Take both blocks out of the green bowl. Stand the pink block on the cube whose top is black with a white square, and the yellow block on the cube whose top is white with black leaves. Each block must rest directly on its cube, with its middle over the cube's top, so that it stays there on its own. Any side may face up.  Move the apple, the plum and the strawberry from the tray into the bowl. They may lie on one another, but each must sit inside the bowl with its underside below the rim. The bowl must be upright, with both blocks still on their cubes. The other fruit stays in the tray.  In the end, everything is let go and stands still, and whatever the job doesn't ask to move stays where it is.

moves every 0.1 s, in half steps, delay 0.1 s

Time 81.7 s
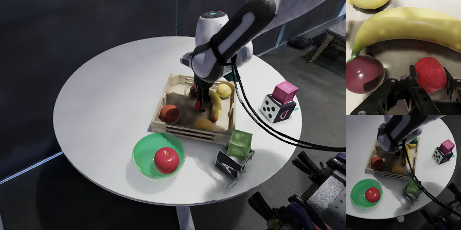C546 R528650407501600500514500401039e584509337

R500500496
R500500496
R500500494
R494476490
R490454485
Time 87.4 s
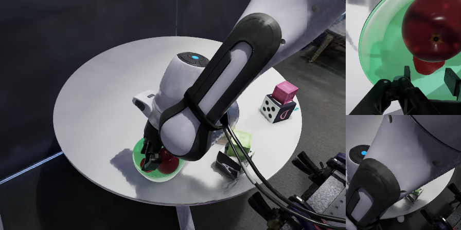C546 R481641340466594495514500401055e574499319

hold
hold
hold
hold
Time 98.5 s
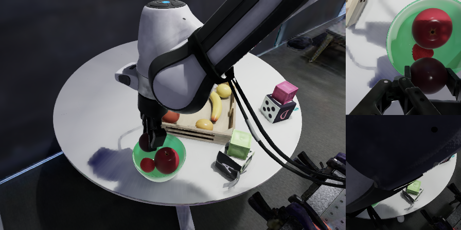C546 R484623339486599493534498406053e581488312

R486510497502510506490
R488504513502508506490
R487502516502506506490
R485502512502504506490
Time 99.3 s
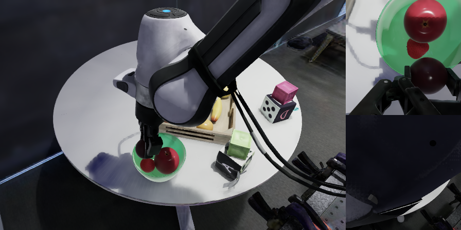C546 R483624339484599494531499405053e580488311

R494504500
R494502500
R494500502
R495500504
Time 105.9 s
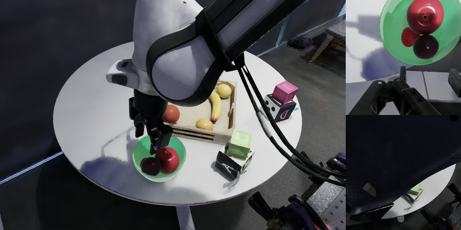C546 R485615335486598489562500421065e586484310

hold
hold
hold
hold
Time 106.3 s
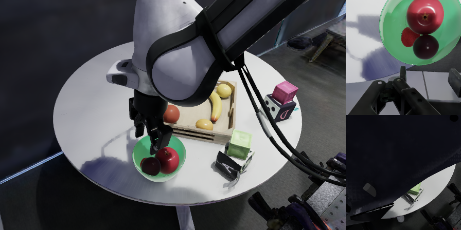C546 R485615335486598489562500421065e586484310

hold
hold
hold
hold
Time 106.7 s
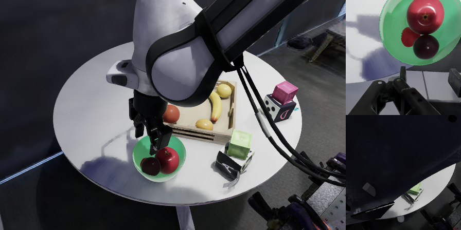C546 R484615335486598489562500421065e586485311

done
